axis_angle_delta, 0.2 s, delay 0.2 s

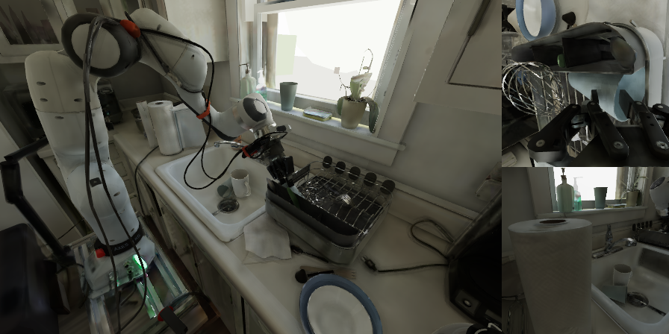R 489 -277 135, -14 -67 -73, 11 72 -68, 31. Camera 6 -600 576, 58 61 -54, 72 -69 -1

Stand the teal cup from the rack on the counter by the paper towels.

position: 0.0 0.1 0.0; rotation: 0.08 -0.91 0.39 0.1; gripper: 0.0
